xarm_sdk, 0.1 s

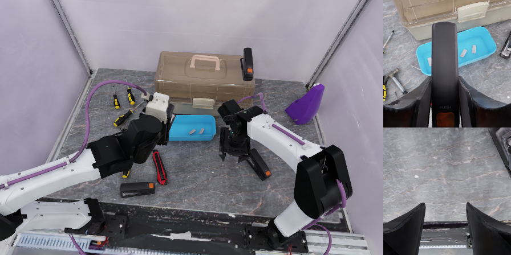R 251 -148 104, 17 -1 -99, -3 -100 0, 54. L 274 93 259, 92 -20 -35, -22 -97 -4, 29. Camera -127 -19 854, 55 3 -83, 7 -100 1
right.set_servo_cartesian([250.6, -148.1, 103.7, 179.8, -9.8, -1.5])
right.set_gripper_position(513)
left.set_servo_cartesian([273.8, 93.3, 259.3, -173.8, -69.3, -18.7])
left.set_gripper_position(277)

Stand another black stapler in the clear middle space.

right.set_servo_cartesian([255.7, -164.8, 104.8, 179.7, -16.1, 3.2])
right.set_gripper_position(515)
left.set_servo_cartesian([304.0, 97.6, 296.7, -178.0, -71.2, -13.5])
left.set_gripper_position(0)
